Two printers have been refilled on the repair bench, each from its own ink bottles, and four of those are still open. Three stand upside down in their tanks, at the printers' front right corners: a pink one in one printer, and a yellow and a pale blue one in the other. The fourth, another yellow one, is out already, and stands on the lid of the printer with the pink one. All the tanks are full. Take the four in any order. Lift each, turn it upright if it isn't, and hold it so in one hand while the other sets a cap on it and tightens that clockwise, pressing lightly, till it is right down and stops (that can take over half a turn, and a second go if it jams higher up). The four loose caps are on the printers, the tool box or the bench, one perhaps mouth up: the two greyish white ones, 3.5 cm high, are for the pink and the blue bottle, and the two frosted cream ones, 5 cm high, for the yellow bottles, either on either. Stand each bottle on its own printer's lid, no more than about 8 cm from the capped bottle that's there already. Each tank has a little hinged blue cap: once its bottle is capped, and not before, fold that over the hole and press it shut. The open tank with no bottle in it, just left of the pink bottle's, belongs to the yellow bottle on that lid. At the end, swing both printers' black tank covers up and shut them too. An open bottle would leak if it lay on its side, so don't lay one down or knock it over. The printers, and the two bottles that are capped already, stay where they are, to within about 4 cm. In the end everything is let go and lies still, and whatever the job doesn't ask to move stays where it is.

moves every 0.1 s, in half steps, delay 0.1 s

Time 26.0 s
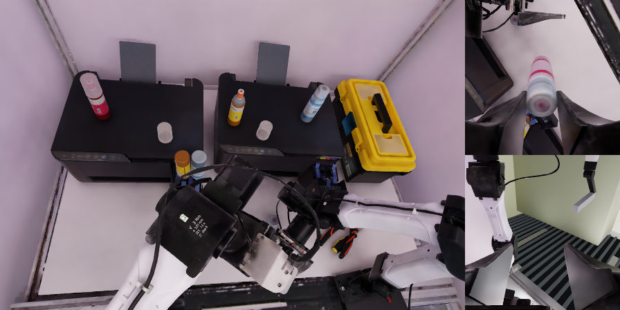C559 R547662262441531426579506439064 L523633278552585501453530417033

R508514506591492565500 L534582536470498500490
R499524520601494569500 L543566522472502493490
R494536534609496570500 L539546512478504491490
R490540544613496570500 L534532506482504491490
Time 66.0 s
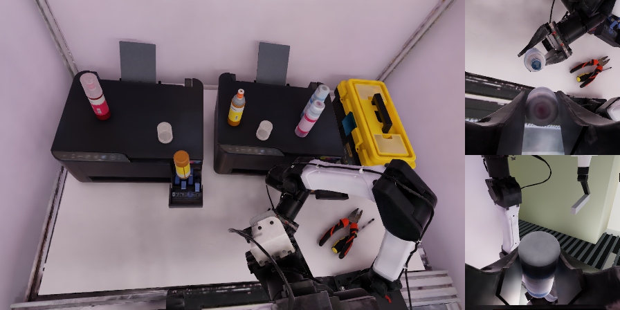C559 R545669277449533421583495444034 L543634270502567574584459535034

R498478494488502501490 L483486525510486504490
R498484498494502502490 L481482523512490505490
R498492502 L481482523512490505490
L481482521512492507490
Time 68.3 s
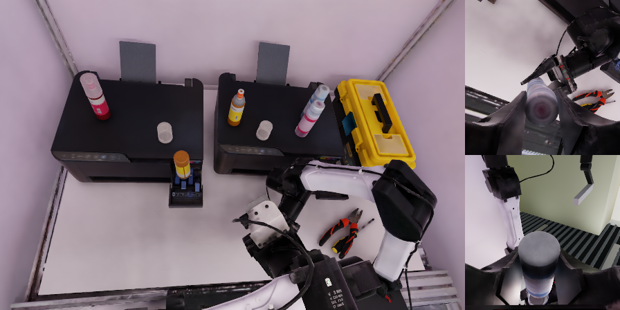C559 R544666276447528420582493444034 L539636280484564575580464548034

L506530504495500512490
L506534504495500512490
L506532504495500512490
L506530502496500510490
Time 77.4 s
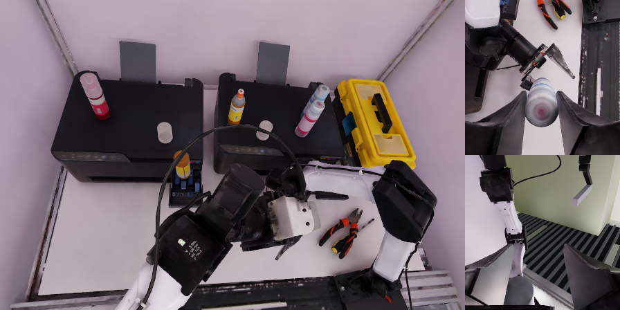C559 R544666276448528419583492444062 L540627283582552523520513403034

R498500502506498506500 L399450557484434499490
R498502502508498508500 L390454575486428499490
R496502500517494513500 L386460584490426499490
R494504498525490517500 L383466592492426498490
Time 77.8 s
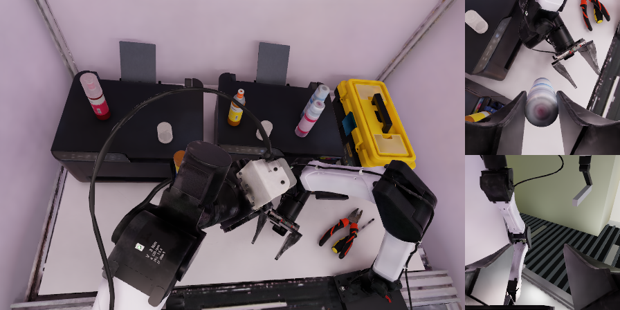C559 R544666276448529419583493444062 L526616293573551546547512412034

R490504498539486526500 L379470590492426498490
R488500497552480535500 L377470588492426496490
R480494501568476547500 L374472582492428494490
R472492503581470556500 L370476580491428490490
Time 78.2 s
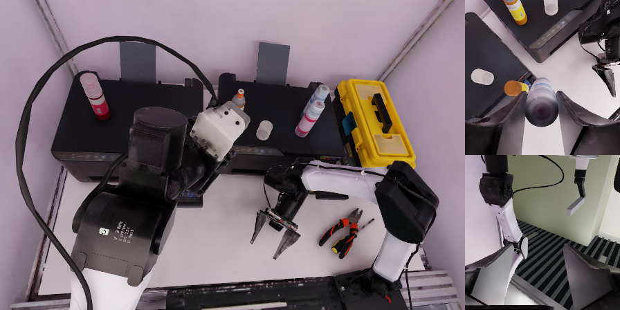C559 R543668277449535422585507447062 L503606310546549574580514442034

R463492512593468561500 L366494577487428489490
R455494524601468565500 L364508579485430489490
R446490539609470568500 L364526579485434489490
R439486551613472568500 L362536579485438489490
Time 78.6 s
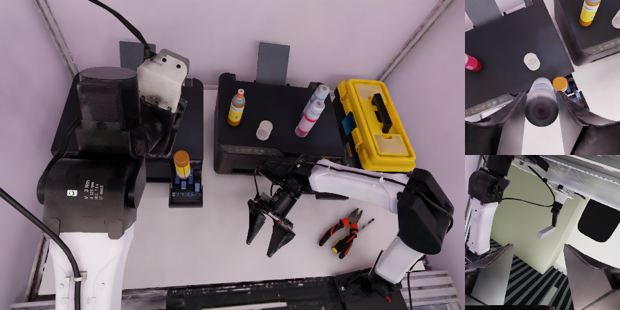C559 R540667278447551432584544468062 L480602323516550585596511475034

R433480561617476566500 L362544575487440489490
R428476568619478566500 L362542573489442489490
R424470574621480562500 L366546567491446490490
R420466580623482560500 L369542565495448488490
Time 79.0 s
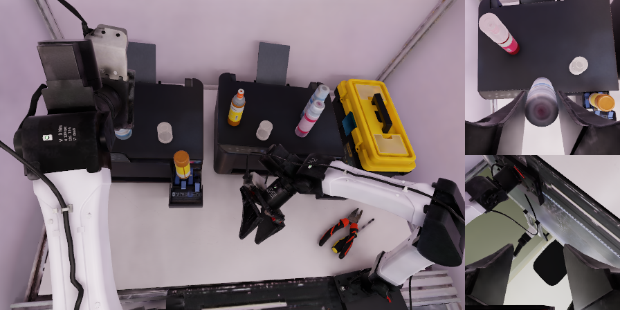C559 R533665285438563454570571504062 L456608334491556582600508506034

R414456586627488558500 L385546556495454488490
R409446592629490559500 L399544553497458486490
R407434597631498555500 L425542548497466486490
R409430604632504553500 L446540543499472484490
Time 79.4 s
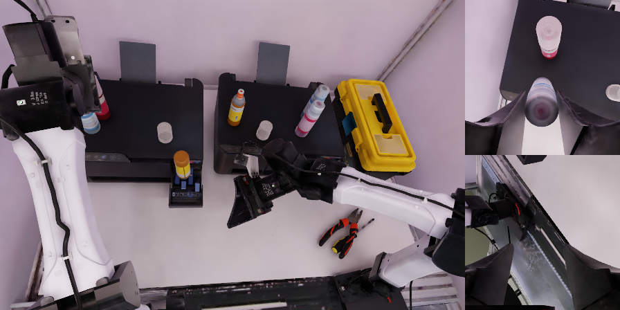C559 R523661294425564483551572546062 L435615342474561575596505529034

R413424606632512549500 L470540537497482486490
R414414608634520549500 L487542529497488486490
R421406602630528547500 L501532520497494490490
R425398594626534544500 L507524514498496492490
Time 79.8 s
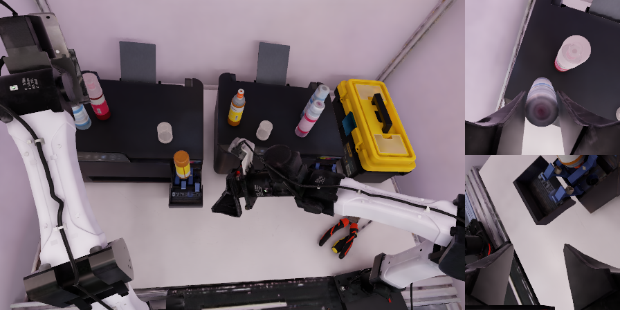C559 R512657306415550516541546578062 L428619347469563572593502538034

R432402585612538542500 L510514508498498494490
R438416577600540537500 L510512508500498494490
R449446566579538528500 L510512508500498494490
R459466552563536523500 L510514508498498494490
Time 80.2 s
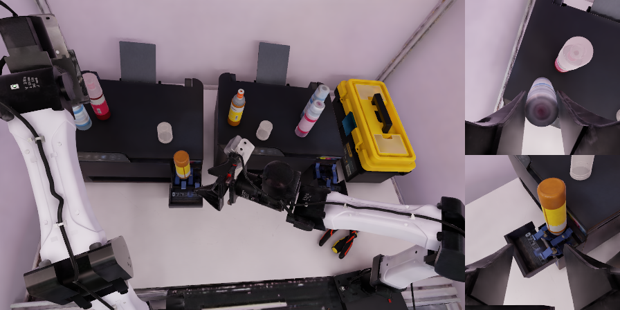C559 R502648315412521543546513588062 L428620347469563571592502539034

R472488535545528514500 L510514508
R479500523532520510500 L508514506
R487494513522514507500 L506508504
R492486508516510507500 L506502502
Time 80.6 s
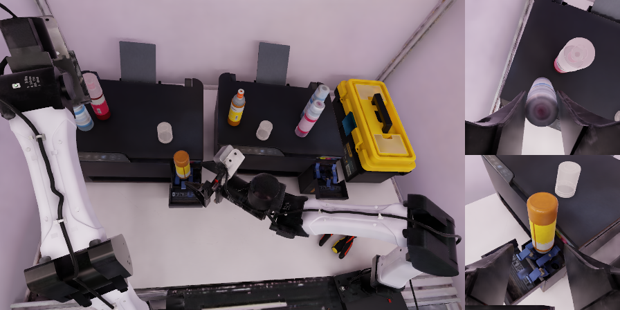C559 R498651320417511554554498584062 L428622348469564570592500540034

R494478504514506509500 L506500500
R492476500512504509500 L506500500
R492478500512504509500 L506500500
R492480498512504509500 L506500500
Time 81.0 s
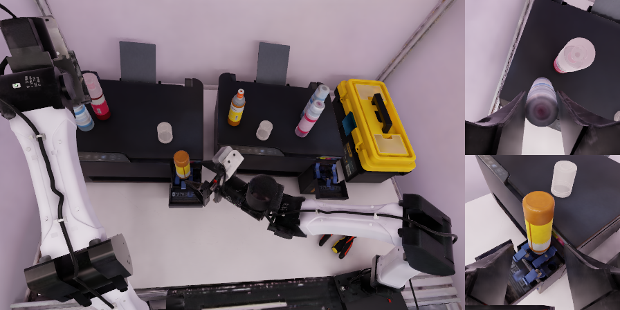C559 R498651321418511556556497583062 L428622348469564570591499541034

R492482498510502508500 L504500500
R494486500506502506500
R498492502504502504500
R500494504
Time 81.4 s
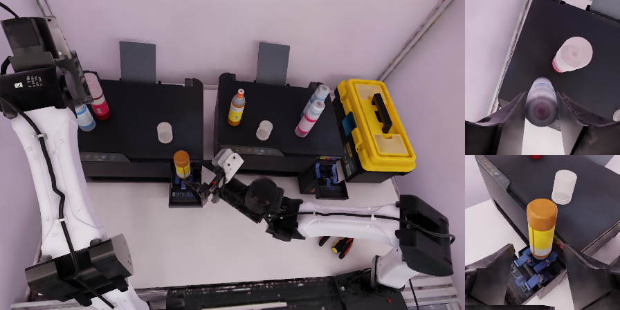C559 R497649320418506557557495582062 L429622348470565570592499540034

hold
hold
hold
hold
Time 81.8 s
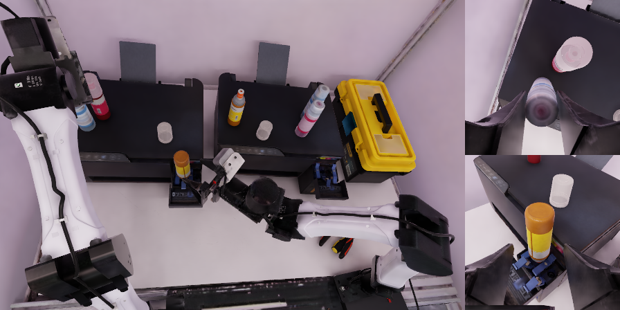C559 R497648321419504558558495581062 L429622348470565570592499540034

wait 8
L500504502
L502510504498502498490
L502514506
L502520508
L503524510494502498490
L503530512494502498490
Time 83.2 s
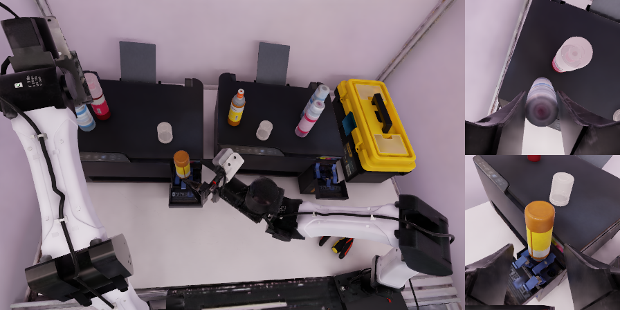C559 R497649321419505558558494581062 L429622348470565570592499540034

L503534512492502496490
L503534510492502496490
L502530508494502498490
L502528508494502498490
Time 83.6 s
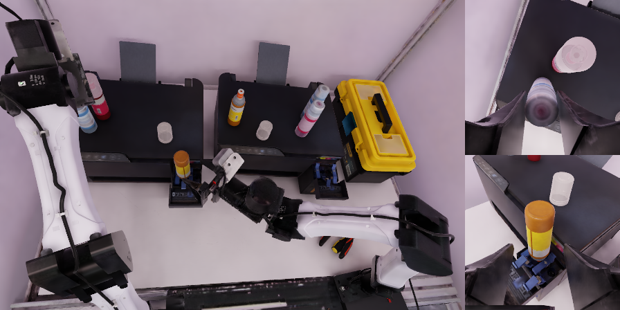C559 R497649321419505558558494581062 L428625350471567569592499540034

L502528508494502498490
L502532508494502498490
L504536506492502496490
L504538502490502496490
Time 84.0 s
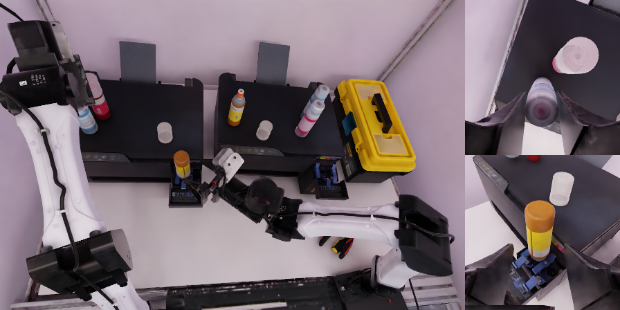C559 R497649321419505558558494581062 L428626350471567568592500540034

L504542502488502495490
L506546498486502493490
L506548496486502493490
L506544494486502493490
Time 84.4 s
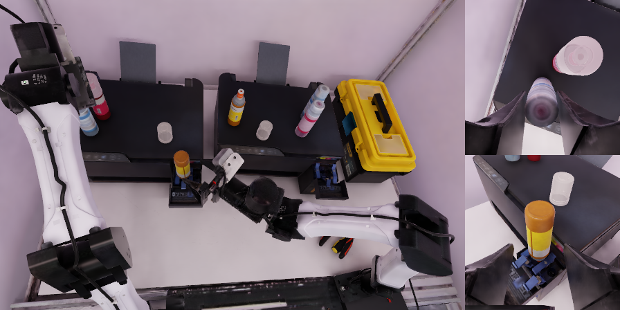C559 R497649321419505558558494581062 L428629350472569566592500540034

L508542494486502493490
L508546492486502493490
L508550492484502493490
L508556490482502493490
L509562488480502491490
L511566487478502491490
L500500500500500500490
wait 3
L500502500500500500524
L500502500500500500524
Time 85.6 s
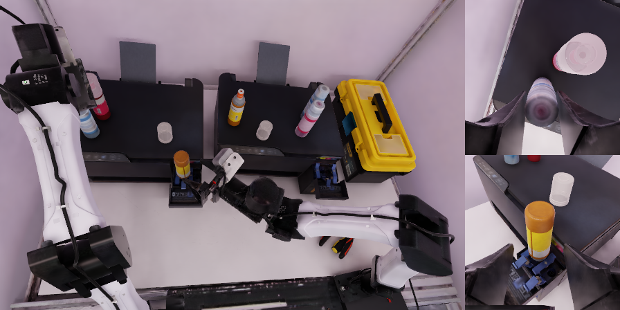C559 R497649321419505558558494581062 L428630350472570566592500540034

L500502500500500500523
hold
hold
hold
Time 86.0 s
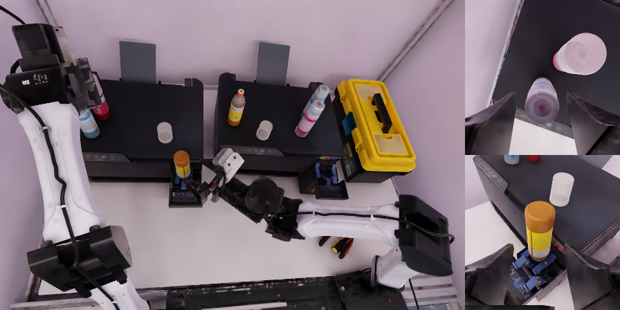C559 R497649321419505558558494581062 L428630350472570566592500540057

hold
L502498494
L507494486
L513480475500504502500
L520464461502508504500
L535438448504522508500
L547424436503536512500
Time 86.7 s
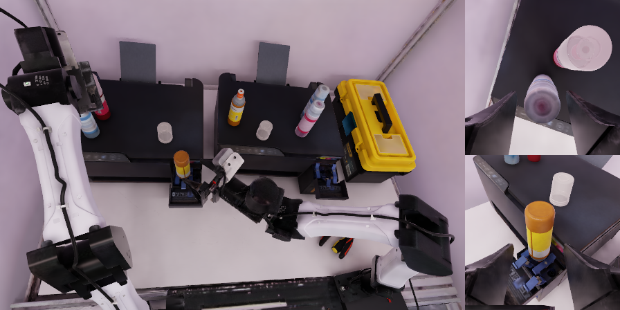C559 R497649321419505558558494581062 L429631348472571564592501539057

L571432437499562516500
L591452442493582518500
L612494456485602513500
L624526468482614509500
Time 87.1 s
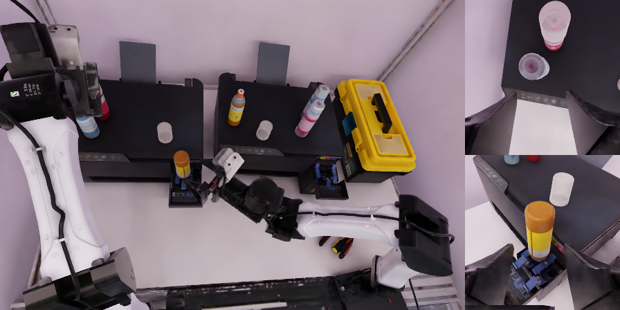C559 R497649321419505558558494581062 L436620341482568571598509516057

L625556482480620503500
L625574490482624497500
L618590502487622489500
L614606510489618483500
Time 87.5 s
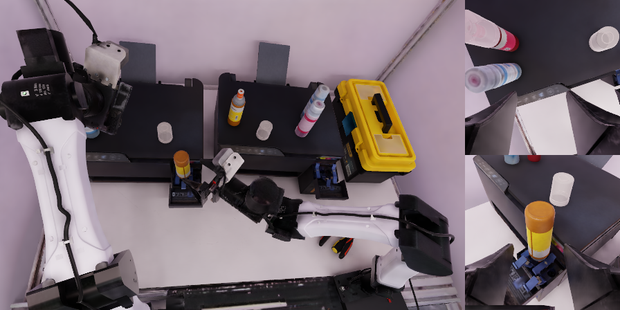C559 R497649321419505558558494581062 L451625339514573566593514465057

L605602515495606478500
L599588513503596472500
L589562513509578470500
L577546514511564471500
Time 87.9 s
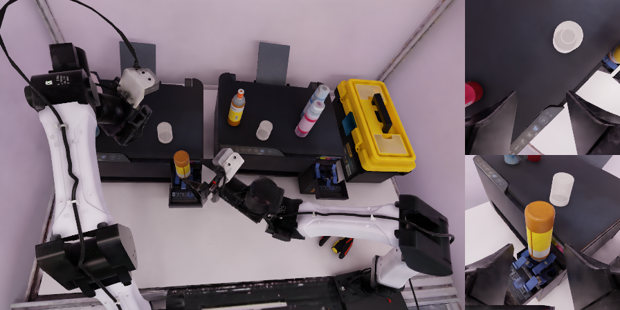C559 R497649321419505558558494581062 L462640343546574550567508426057

L562534509507544474500
L550528505503530478500
L538516498499520480500
L532506494497514482500
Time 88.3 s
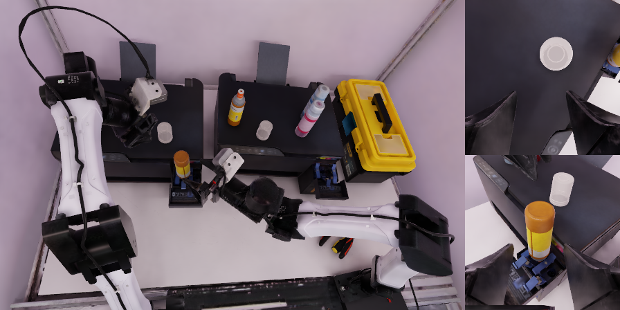C559 R497649321419505558558494581062 L467645346558569543552509415057

L528506491495510484500
L526504491495508484500
L527500489495506486500
L525498489495506486500
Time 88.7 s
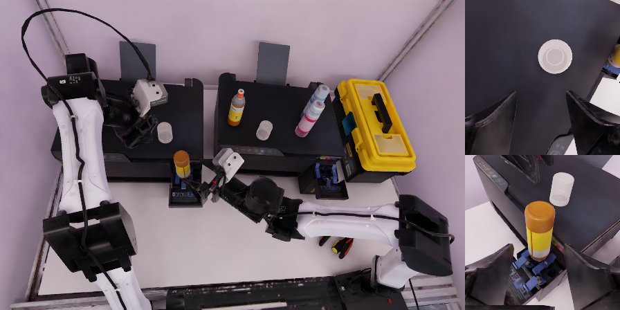C559 R497649321419505558558494581062 L468646346560568541550509414057

L523498489495504486500
L516500493497504490500
L510498497498502494500
L504498498
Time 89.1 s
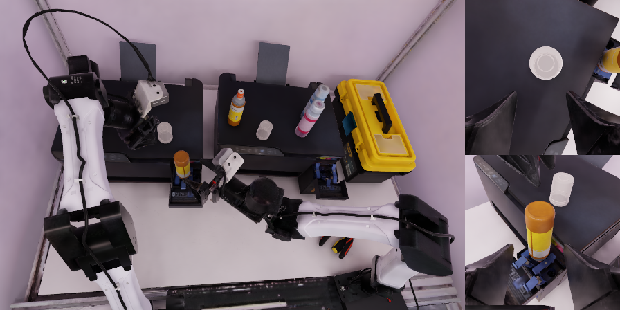C559 R497649321419505558558494581062 L470646345564566539548505413057

hold
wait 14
R494496506500500502500 L504500506
R487492511502500504500 L509500510502504502500
R477494521 L519504513
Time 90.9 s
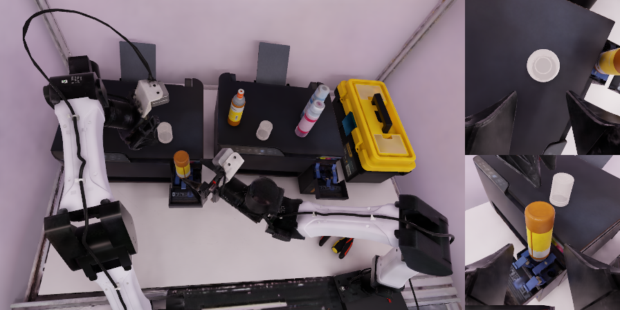C559 R496648321419505558558495581062 L471646345566565538548504412057

R471500525502502504500 L525510513500508500500
R466504530 L529520511496508500500
R466506534502504504500 L529526513494508500500
R468504534502504504500 L527528511494508500500
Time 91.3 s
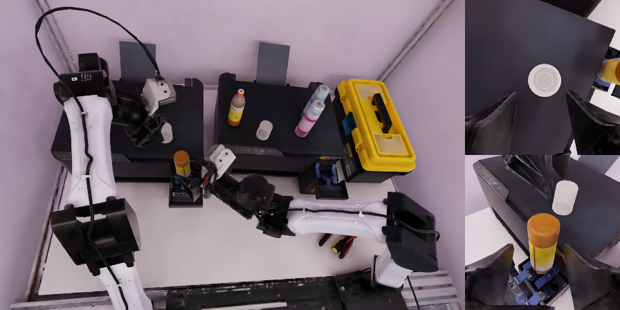C559 R491649323419503558558495581062 L475647347567565537544505410057

R470502533502504504500 L528526509494506500500
R477502527 L520520505494504500500
R481502523 L514516503
R493508516500502500489 L504512502496502500494
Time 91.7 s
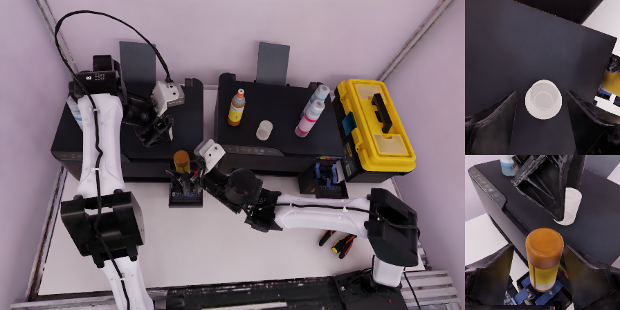C559 R486650327419502559559496581062 L479650349569565532540503409057

R499512510500502498489 L500512500496500500494
R504512508500502498485 L498510498496500500488
R506510508500502498492 L500510494494500500492
R504510508500502498495 L500506494496500500494
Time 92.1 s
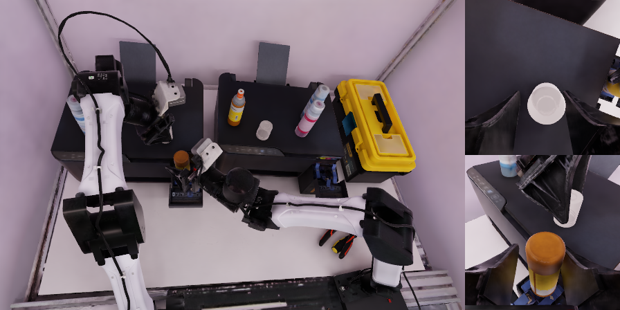C559 R485650328420501559559496580047 L480651350569565532540503408047

R504508508 L500506494
R504508508 L500506494
R504508506 L500506494
R504506506500502500460 L500506494496500500460
R504506506500500500460 L500506494496500500460
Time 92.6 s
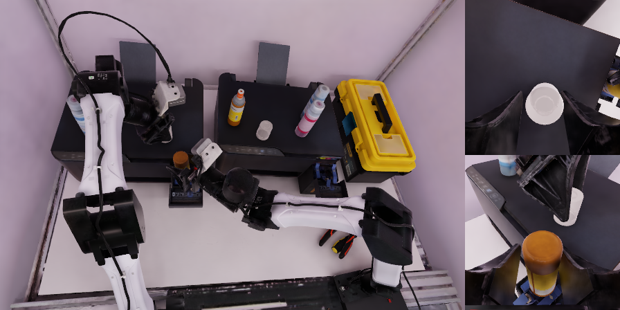C559 R485651328420502560560495580041 L480651350569565532540502408040

R502504502500500500465 L500506496496500500464
R500504500500500500465 L500504496498500500464
R500504498500500500465 L500504498498500500464
R504500500498498506490 L500492500502500500490
R508494500497498512490 L498478502506500502490
R512486499497498516490 L498464502510500502490
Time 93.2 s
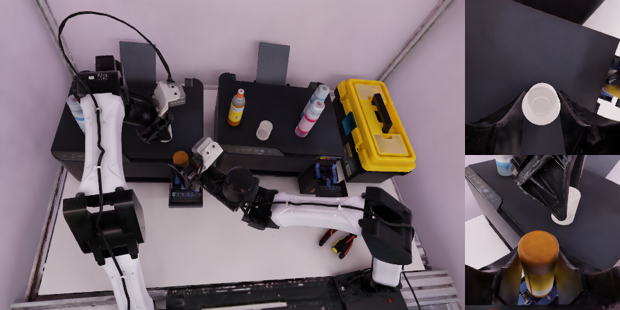C559 R485651329420501560560496580035 L480651350569565532540502408037

R514478499497498518490 L498450502516500503490
R512464497499498516490 L498446502516500505490
R512448495501500514490 L500446500516498505490
R512428493503500514490 L500446500516498503490
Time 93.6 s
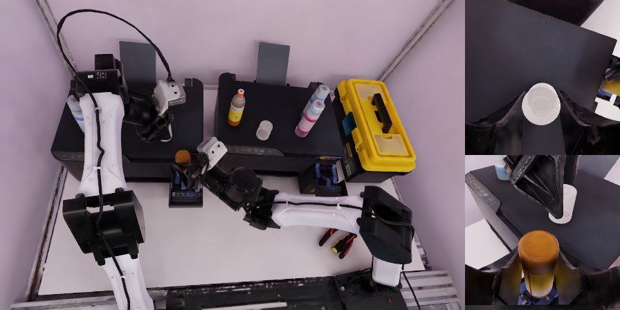C559 R486650329420498560560499580035 L480650349569565532540503408037

R514406491505500518490 L500452498516498503490
R518388491507500522490 L500452498516500503490
R521370489509500524490 L500452498516500503490
R523364487509498526490 L500456498514500503490
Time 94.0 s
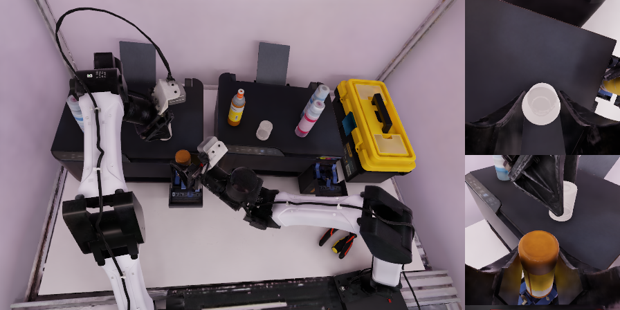C559 R486650329420498560560500580035 L480649350569565533540504408037

R523364487509500526490 L500456498514498503490
R521378489507500524490 L500460498512498503490
R518398491507500520490 L500468500510500502490
R516410491505500518490 L500488500
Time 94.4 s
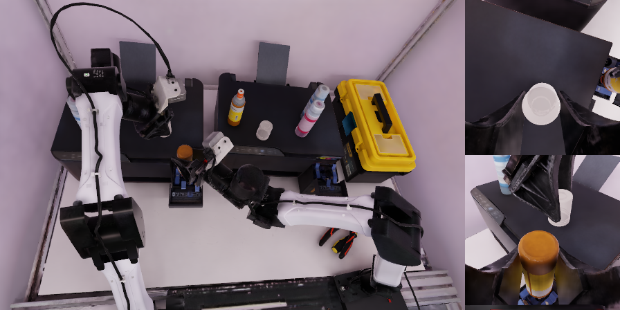C559 R487643329420494560560501580035 L480643349568564536540509409037

R516414491505500518490 L500508504
R514414491505500518490 L500512506
R516414493505500518490 L500512504
R514418493505500516490 L500512504
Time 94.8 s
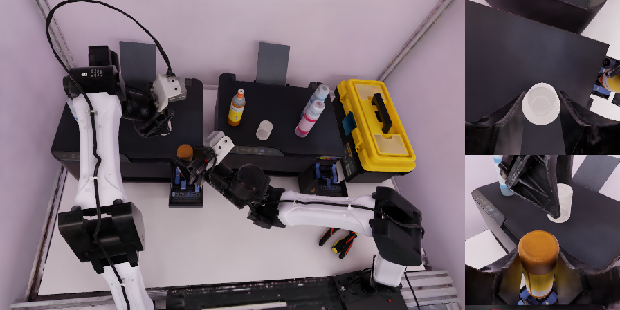C559 R487643329420494560560501580035 L480642349568563537540511409037

R512430493505500514490 L500512504
R508456494503500510490 L500512504
R500484498 L500512504
R496506500 L500510502
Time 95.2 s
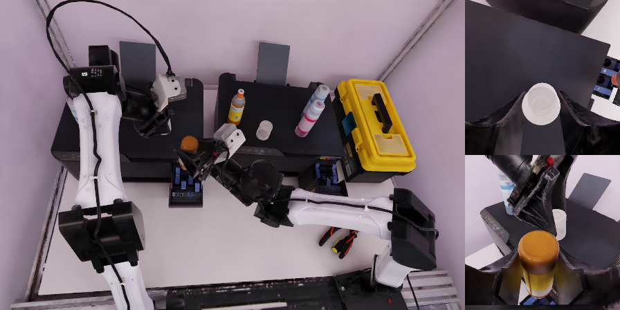C559 R490631328421486560560504580035 L480642349568564537540511409037

R494512500 L500506500
R494512500
R494512500
R496512502
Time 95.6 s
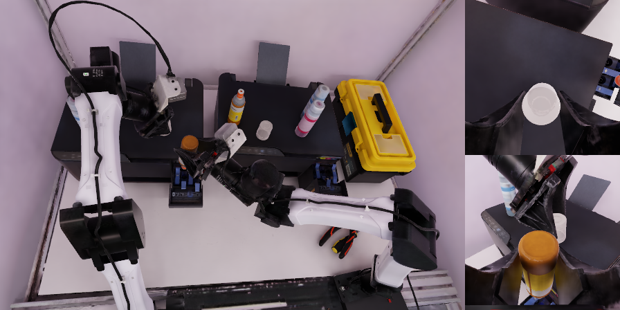C559 R490630328421485560560504580035 L480643350568564537540510409037

R496512502
R496512502
R494514500
R496514502
R496514502
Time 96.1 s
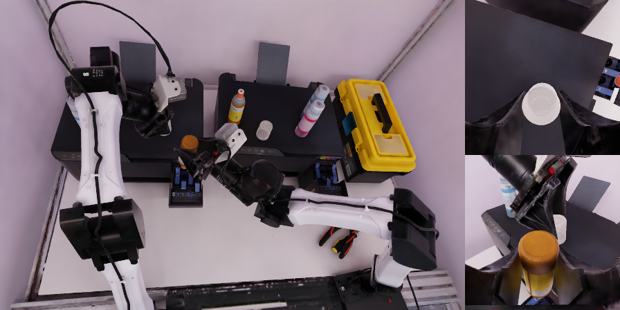C559 R490630328421485560560504580035 L480643350568564537540510409037

R498508502
hold
hold
hold
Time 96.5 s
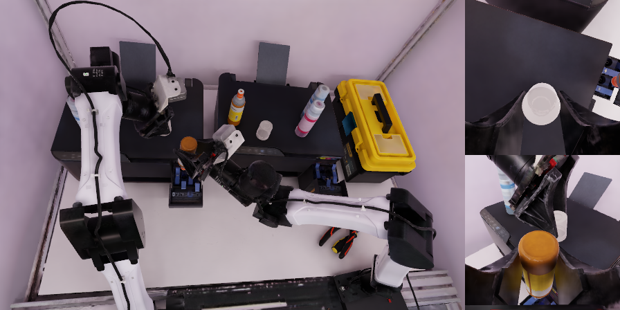C559 R489632328421486560560504580035 L480643349568564536540510409037

hold
R504508492492492494490 L504500490492492502490
R507518484485486487490 L511504483484486505490
R516524469473476481490 L518502469472476509490
R528520457465468476490 L522496455465466512490
R551506440451460476490 L521482441461456516490
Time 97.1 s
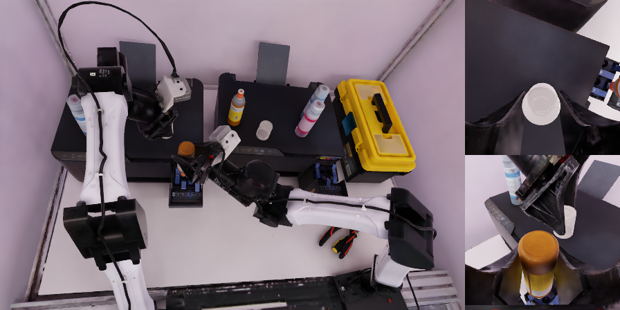C559 R488637326417494556555507583035 L482645348564568534544504410037

R570496425439454475490 L520474429459446518490
R585506406423452470490 L518470425461440520490
R596530393410450463490 L518476423461436520490
R600562381398452455490 L518480421463434518490
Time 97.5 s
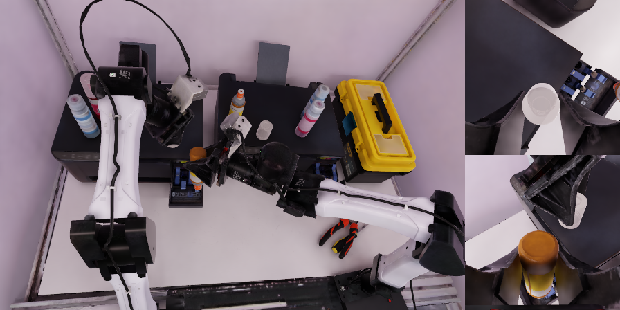C559 R496634319409513538540524588035 L487642340551579533560494420037

R604578375390456450490 L518482421465432518490
R606576377386464448490 L522482419469430518490
R608558379384472450490 L526480419473430519490
R606536385384480452490 L532480422481430519490
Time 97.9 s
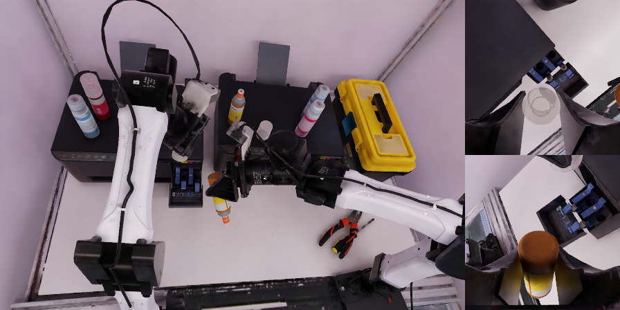C559 R509646306411545508535556575035 L493638329535588531579490440037

R604522389384486454490 L534480424485432517490
R602522391382490450490 L536482426491432518490
R602528393381494446490 L538482430495434516490
R597532395379498440490 L539488432501434514490
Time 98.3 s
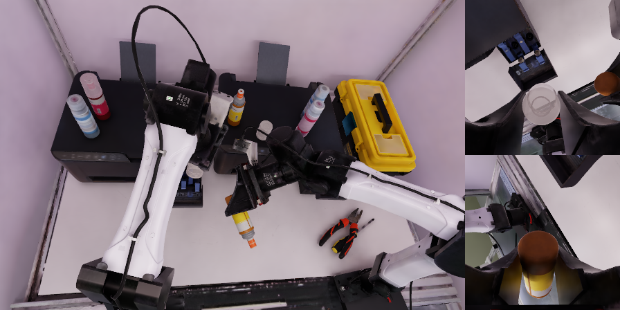C559 R521651295421559480546577544035 L502635317520593531592493461037

R593538397375502436490 L539490436505434514490
R589536402375506432490 L535494438509432512490
R587530406375510430490 L533492442515432511490
R584526414374514426490 L531494443520434507490
